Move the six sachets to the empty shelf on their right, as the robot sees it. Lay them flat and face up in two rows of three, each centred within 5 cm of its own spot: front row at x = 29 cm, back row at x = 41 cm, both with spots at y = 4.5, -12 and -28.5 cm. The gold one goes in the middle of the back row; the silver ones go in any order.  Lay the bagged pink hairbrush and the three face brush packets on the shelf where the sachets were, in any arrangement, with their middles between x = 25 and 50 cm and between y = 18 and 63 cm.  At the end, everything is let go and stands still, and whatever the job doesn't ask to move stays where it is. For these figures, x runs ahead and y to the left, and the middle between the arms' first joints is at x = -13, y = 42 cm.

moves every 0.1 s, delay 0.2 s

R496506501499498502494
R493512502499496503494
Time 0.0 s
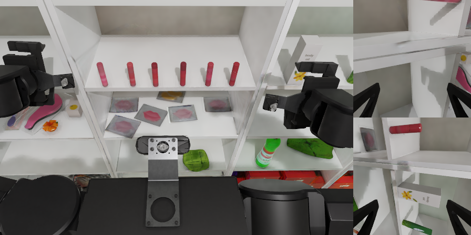C550 R565595356496536593501407536099e632600276 L417595370500536593498593464099e352608296

R483528504496489507476
R475539504494485509480
R466548506492481512464
R466554505490480511476
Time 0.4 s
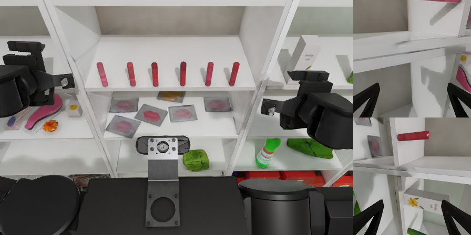C550 R561601357485539591503408540078e633611283 L417595370500536593498593464100e352608296

R465559506488481512463e487560521
R465557506487484512478e484553513
R467561505484489509473
R462561507484492513487
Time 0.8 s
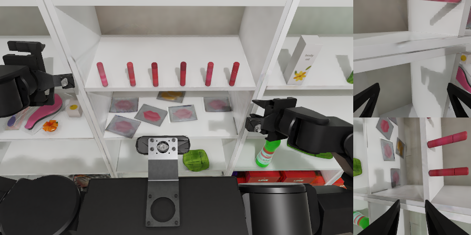C550 R547621359455545577504415552029e628640299 L417595370500536593498593464100e352608296

R462562506482498513485
R463561505482504513494
R462559507483509513500
R461558509482512515500
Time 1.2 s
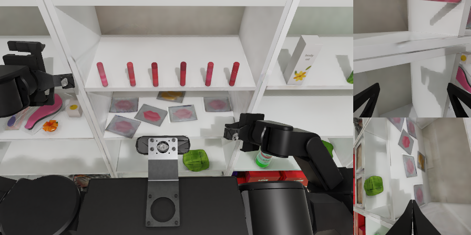C550 R533644362444551565512427568000e617662304 L417595370500536593498593464100e352608296

R460549520483514514500e445552505
R463544532484516512500e445542512
R467530546488514508500
R471516558492515507500
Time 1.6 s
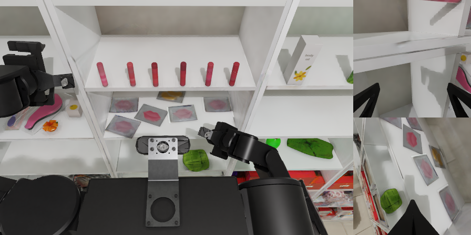C550 R519664369447555565538447576000e596684306 L417595370500536593498593464100e352608296

R476508566494514505500
R478512562491511504500e468496548
R484514556491509501500e482488544
R489513550493506499500
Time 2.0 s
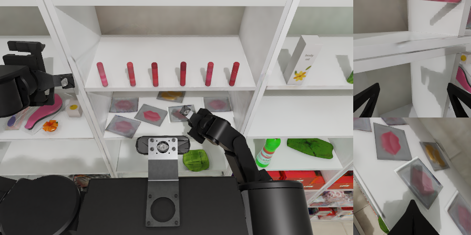C550 R507670391455558568557460572000e576692319 L417595370500536593498593464100e352608296

R491510533495504500500
R493508521496503500500
R498504509
R499501505e503495506
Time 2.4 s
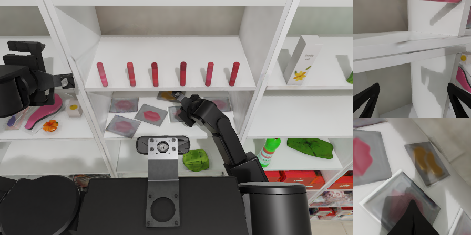C550 R502674407460564566562466571000e570688331 L417595370500536593498593464100e352608296

R500499502e505496504
R501499502
R505500502
R505500502
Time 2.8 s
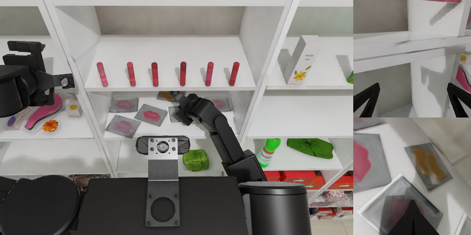C550 R500674408460564565563467571000e569687333 L417595370500536593498593464100e352608296

R504500502
R502500501
hold
hold
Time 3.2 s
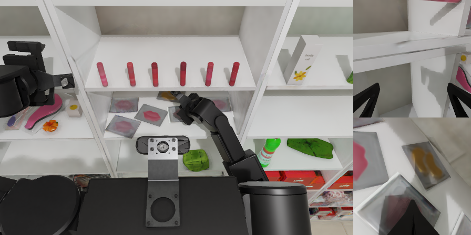C550 R502674409461564566563467570000e570687333 L417595370500536593498593464100e352608296

hold
R500504500
R500507500
R501507499
R501509498
R501510499e508498498
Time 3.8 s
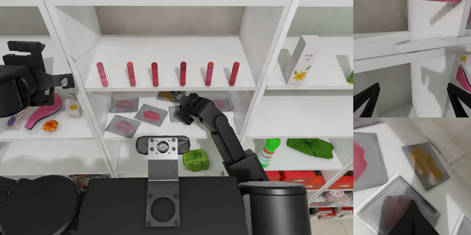C550 R501674409460564566563466570000e570687333 L417595370500536593498593464100e352608296

R500512498e508498498
R502513497
R499510498
R499510497
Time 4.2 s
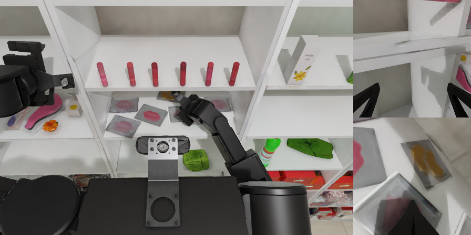C550 R502676409461564567563466570000e572686333 L417595370500536593498593464100e352608296

R500513496
R500515496
R500515496
R501516496e505501495
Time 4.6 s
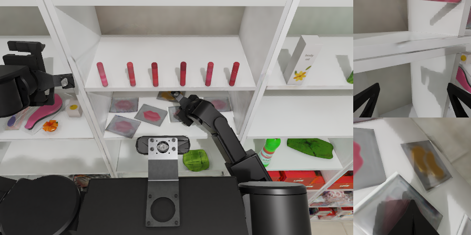C550 R501677410460563567563465570000e573686333 L417595370500536593498593464100e352608296

R501519495497500499500e506501494
R500500500500500500500
R500500500
R500501499
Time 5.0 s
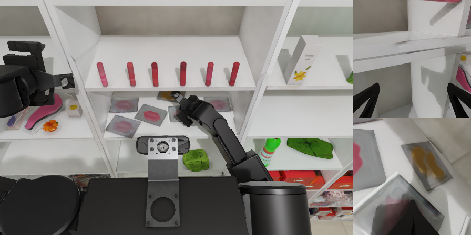C550 R501677410459561568563465569000e574686333 L417595370500536593498593464100e352608296

R499502499
R499502499
R499504499
R499506499
R499510495
R500515492500499500500
R502513481500498499500
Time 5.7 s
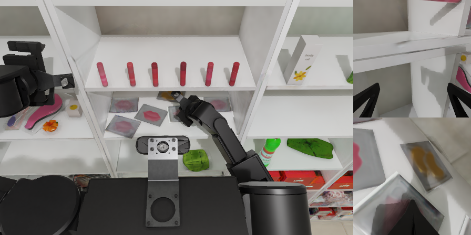C550 R501677410460561568564465569000e574686332 L417595370500536593498593464100e352608296

R505513470498498498500
R505512462498498498500
R505512460498497498500
R504512457497497498500
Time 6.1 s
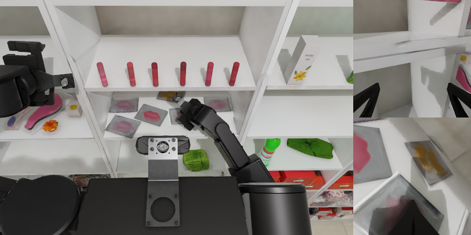C550 R502677405459559570563463569000e576687329 L417595370500536593498593464100e352608296

R506512457497497497500
R504512459498497498500e516503473
R504512463498497498500
R502513472497497497500
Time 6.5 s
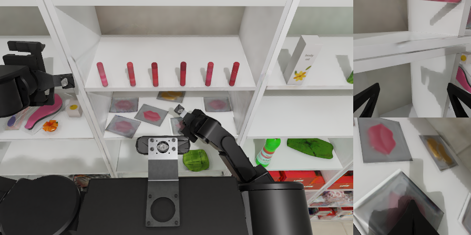C550 R505677392458559569560461570000e581689321 L417595370500536593498593464100e352608296

R500513479496498498500
R499513487497499499500
R499513489497499499500
R499513491496499499500
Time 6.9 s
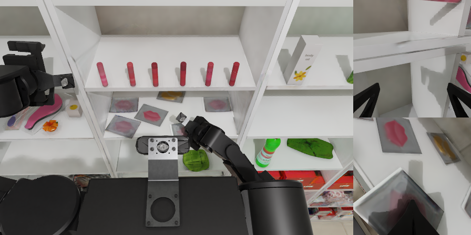C550 R506677386457559569558460571000e585689317 L417595370500536593498593464100e352608296

R500513492496499499500
R500512492496499499500
R500512492496499499500
R500512492497500499500
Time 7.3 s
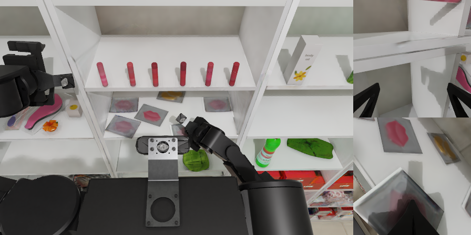C550 R506677385457559569558460571000e585689316 L417595370500536593498593464100e352608296

R500512493497500499500
R499513492496499499500
R499513492496499499500
R500512493497500499500
R500509494497500499500
R500505495496500499500
R499495496499499497500
R499484499502498495500
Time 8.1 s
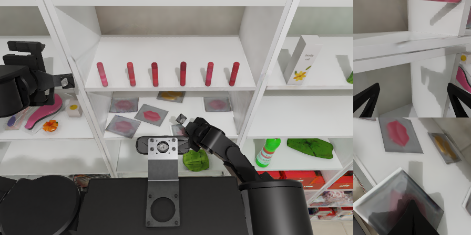C550 R506677384457559568558460571000e585688316 L417595370500536593498593464100e352608296

R496486492511494489500e508490512
R492488484520491484500e512490504
R492494474520489480500
R490493473519490481500
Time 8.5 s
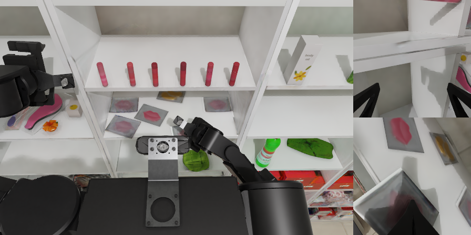C550 R507676383463559572550447569000e586687319 L417595370500536593498593464100e352608296

R491494474518491480500
R490498472516492479500
R491499475516494481514
R491501477515494484507
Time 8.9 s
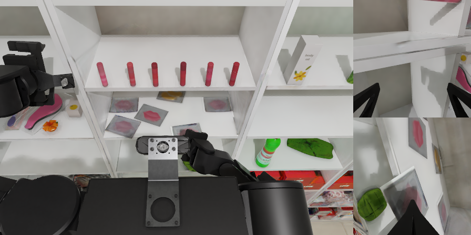C550 R505674375472547584520418553000e589685319 L417595370500536593498593464100e352608296

R494506483515495490517
R496510489516495495510e511502477
R499516497515496496520e512500479
R498520503514498496514
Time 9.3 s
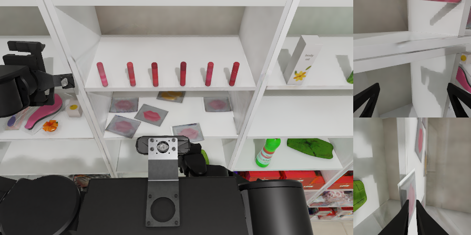C550 R503674369475528593500404529013e589685318 L417595370500536593498593464100e352608296

R497515514510499497509
R494512518503499499500
R496503517
R496495515503501501500
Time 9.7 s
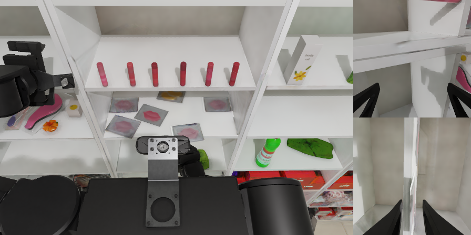C550 R502679371473512596497401511029e592685314 L417595370500536593498593464100e352608296

R496491510503500502471
R496492506503500502471
R498492504502500502484
R499499504
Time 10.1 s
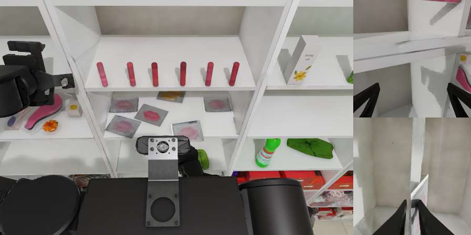C550 R501680374473510596497401510011e591685315 L417595370500536593498593464100e352608296

R499500504
R499500504
R499500504
R498498502
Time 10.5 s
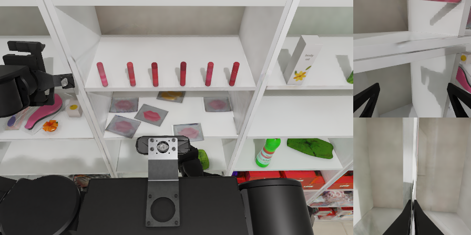C550 R501679374473509596498400509004e591685315 L417595370500536593498593464100e352608296

R499495501
R499488498
R499480496
R498479495500500501497
R498478496
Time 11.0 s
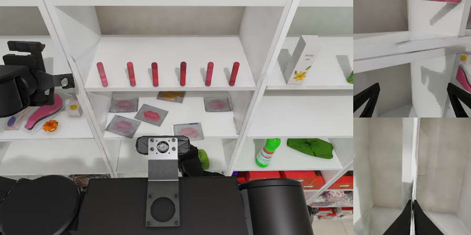C550 R501678374473511596496401511004e591685316 L417595370500536593498593464100e352608296

R498480499502500503497
R499483501503500503497
R499485501503500503497
R499487501503500503498
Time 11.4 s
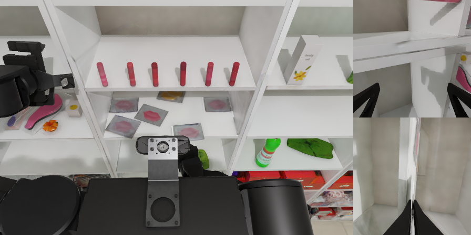C550 R501676373473514595494401513003e590685317 L417595370500536593498593464100e352608296

R499487501503500503498
R499488501503500503498
R499490501
R500494501
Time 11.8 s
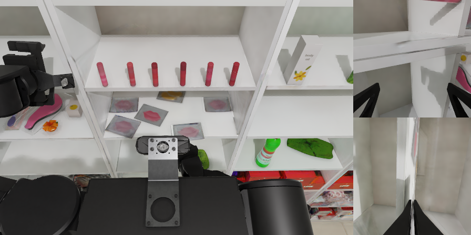C550 R501675373473513595495401513003e590685317 L417595370500536593498593464100e352608296

R500497500
R500498500
hold
hold
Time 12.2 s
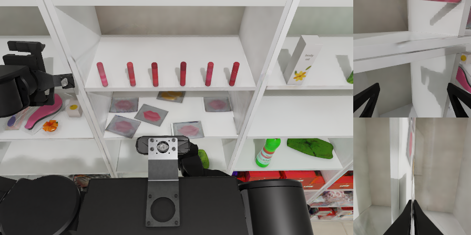C550 R501673373473512596497401511003e589685318 L417595370500536593498593464100e352608296

hold
R505499494499499499498
R511499489
R526499475
R538503463497499498498
R546507452494498497498
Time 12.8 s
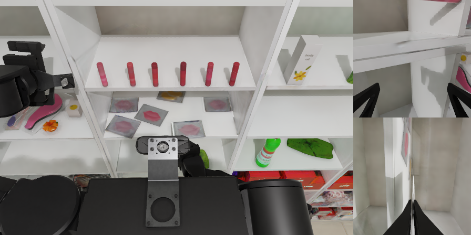C550 R503670371472509596498400509003e593683316 L417595370500536593498593464100e352608296

R548502451495497498498
R554502458495497498498
R557505466495498496498
R560505478496500494498
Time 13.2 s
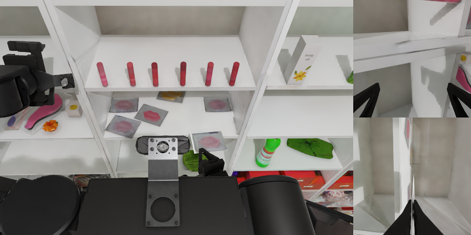C550 R521669356470512595499401512003e612668303 L417595370500536593498593464100e352608296

R558507484495500495498
R561509491495500494498
R564514494494500493498
R567513499494500492498
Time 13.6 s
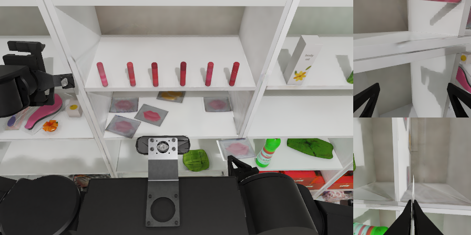C550 R543665349469512594501401513003e630634295 L417595370500536593498593464100e352608296

R568514501494501492498
R571513503494501492498
R572514505493501493498
R572512509494502492498
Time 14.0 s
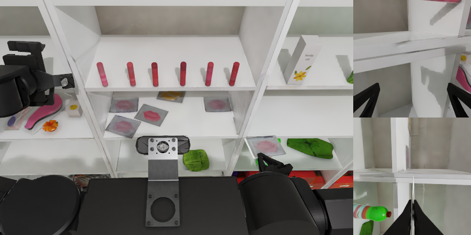C550 R566664351469514594500401515003e632604301 L417595370500536593498593464100e352608296

R570511512494502492498
R563509515494502493498
R560506518494502493498
R554502525495502494498
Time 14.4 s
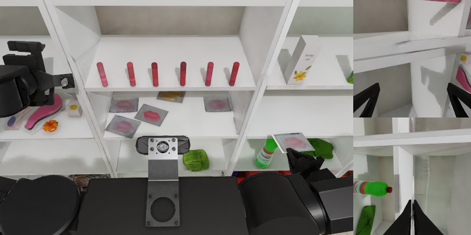C550 R591666358472521594498402521003e628590307 L417595370500536593498593464100e352608296

R553501529495502494498
R551499535495502495498
R551498540495503494498
R548493546496504494498
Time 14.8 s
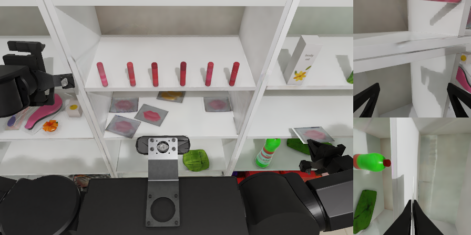C550 R611668368476529593497404529003e625585310 L417595370500536593498593464100e352608296

R547489550498505495498
R543490548498505496498
R543496544497506497498
R537500534497506497498
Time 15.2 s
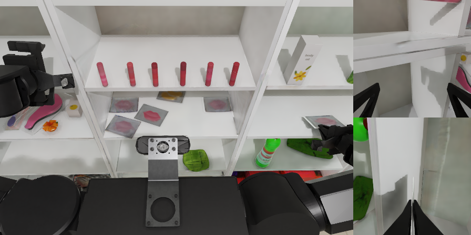C550 R626667386481537591495407537003e625583309 L417595370500536593498593464100e352608296

R532501527498505497498
R523503518498503498498
R519503512498503498498
R524506518496504499498e494503524
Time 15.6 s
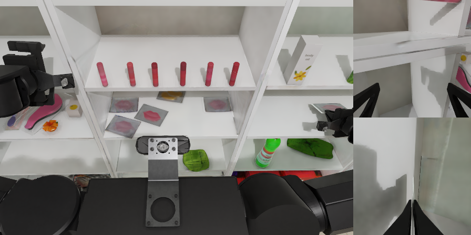C550 R636665400486540590495409540003e627588310 L417595370500536593498593464100e352608296

R529507527495504499498e489504539
R533506536494502495498
R533502540496502495498
R528506534496502495498
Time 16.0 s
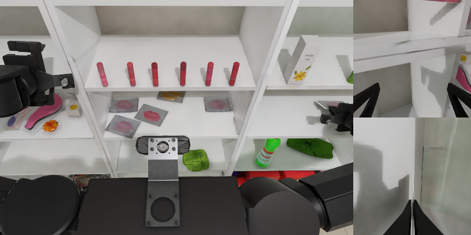C550 R644668408489544589499410544003e624591318 L417595370500536593498593464100e352608296

R523510527496501496498
R516508517497501497498
R511506512498500496498
R505505504497500498514
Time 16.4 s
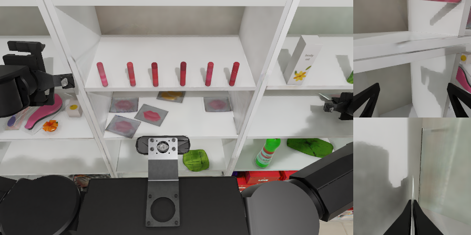C550 R652669419491548587498412548003e618595333 L417595370500536593498593464100e352608296

R502510499493500498506
R500514493488499498516
R500516489485499497511
R502505486490500497510
